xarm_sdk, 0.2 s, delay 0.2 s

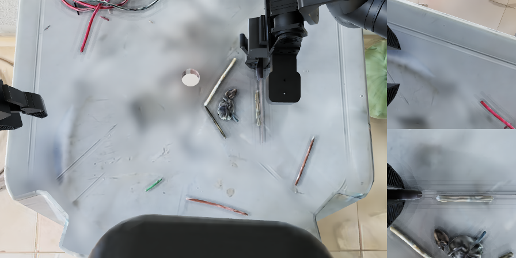R 443 -140 23, 3 -1 -100, -1 100 -1, 14. L 315 265 108, 10 -29 -95, 29 -91 31, 41. Camera 138 10 851, 20 -2 -98, -1 -100 2
right.set_servo_cartesian([443.1, -140.2, 23.4, -179.4, 2.0, -179.3])
right.set_gripper_position(125)
left.set_servo_cartesian([315.5, 265.3, 108.5, 161.9, -0.2, 17.6])
left.set_gripper_position(373)

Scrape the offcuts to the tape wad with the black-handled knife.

right.set_servo_cartesian([437.4, -143.2, 43.2, -179.6, 1.4, -181.7])
right.set_gripper_position(0)
left.set_servo_cartesian([315.4, 265.4, 108.5, 161.9, -0.2, 17.6])
left.set_gripper_position(384)
